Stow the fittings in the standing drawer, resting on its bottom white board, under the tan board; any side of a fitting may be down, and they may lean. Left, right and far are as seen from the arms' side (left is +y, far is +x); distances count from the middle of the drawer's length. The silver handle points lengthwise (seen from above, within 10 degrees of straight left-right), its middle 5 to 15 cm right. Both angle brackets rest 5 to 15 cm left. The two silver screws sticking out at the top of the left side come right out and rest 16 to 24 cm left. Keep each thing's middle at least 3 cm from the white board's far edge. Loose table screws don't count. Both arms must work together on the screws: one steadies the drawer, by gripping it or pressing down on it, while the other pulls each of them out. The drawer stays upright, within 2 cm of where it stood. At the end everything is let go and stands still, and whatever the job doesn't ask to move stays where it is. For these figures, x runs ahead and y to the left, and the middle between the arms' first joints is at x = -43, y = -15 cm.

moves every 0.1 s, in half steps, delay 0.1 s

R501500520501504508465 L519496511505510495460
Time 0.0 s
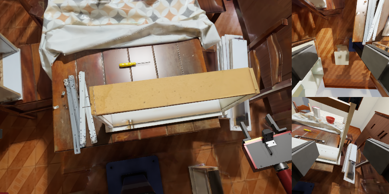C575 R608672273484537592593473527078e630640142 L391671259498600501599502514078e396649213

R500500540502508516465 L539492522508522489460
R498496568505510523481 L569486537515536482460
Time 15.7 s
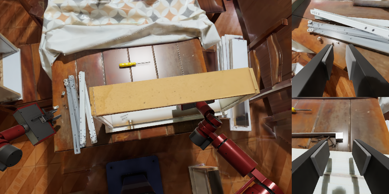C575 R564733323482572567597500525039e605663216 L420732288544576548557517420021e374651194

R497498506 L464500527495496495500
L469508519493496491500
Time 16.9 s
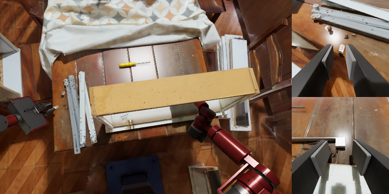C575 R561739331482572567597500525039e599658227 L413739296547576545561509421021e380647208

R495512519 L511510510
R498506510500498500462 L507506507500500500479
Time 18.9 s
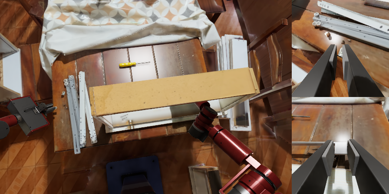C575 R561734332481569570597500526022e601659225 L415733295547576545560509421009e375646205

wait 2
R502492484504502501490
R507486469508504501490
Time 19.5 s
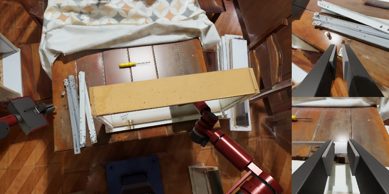C575 R563730325483564575597499523022e604663215 L415733295547576544560509421009e375646205

R548490408508508503490
R564498402506506501490
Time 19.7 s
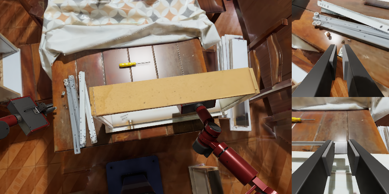C575 R566728319484562577598500521022e607665206 L415733295547576544560509421009e375646205

R571504404
R577508407502502500490
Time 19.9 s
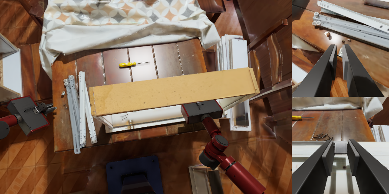C575 R573727309485560579598500519022e612666194 L415733295547576544560509421009e375646205

R588508441
R600512471
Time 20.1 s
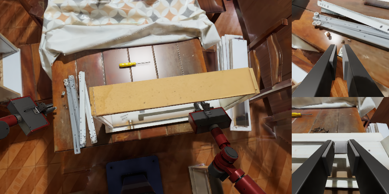C575 R581728300485559580598500519022e618665185 L415733295547576544560509421009e375646205

R580514494 L516494488505500505491
R556520505 L534488479511500510491
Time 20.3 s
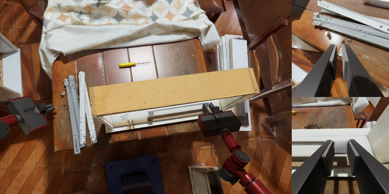C575 R591729298485559579598500519022e624664182 L416733295546576546561510421009e375646204

R528518504 L551490457512504514491
R508510501 L544488464510502512491
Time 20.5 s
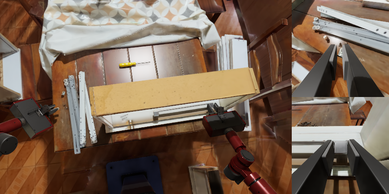C575 R596731299485559579598500519022e625664182 L420731292543576549560517422009e373649198

R500512500 L559484458516500517492
R500508500500502500515 L590470443525502524491
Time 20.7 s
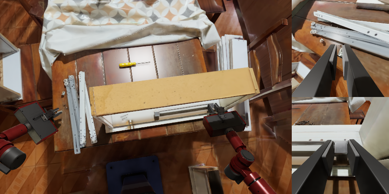C575 R596733299485559579598499519022e623664182 L426728288536576554557528423009e379656187

R500502502500502502516 L611468426527502524492
R500500502500500502509 L612470428527502524492
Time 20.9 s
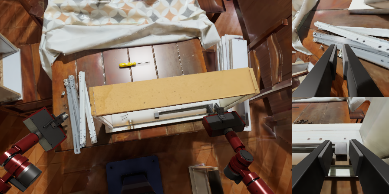C575 R596733299485559579598500518033e622664182 L435725283530573561553540425009e387662178

L614470430527504524492
R502490486 L619480435527512520492
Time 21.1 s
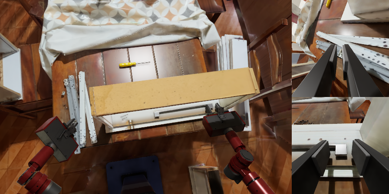C575 R596733299485559579598500518038e623664182 L449720274522568570545557431009e405667163

R504480474 L624488442528518516492
R509470453 L624508458528532512492
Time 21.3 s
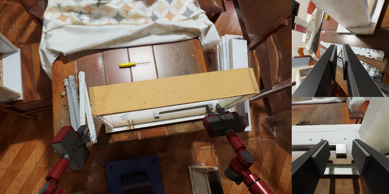C575 R597731296485559579598500518038e625663179 L463718268523560577535569436009e416667154

R511458439 L626524471529546508492
R512460435 L619532492523552512492
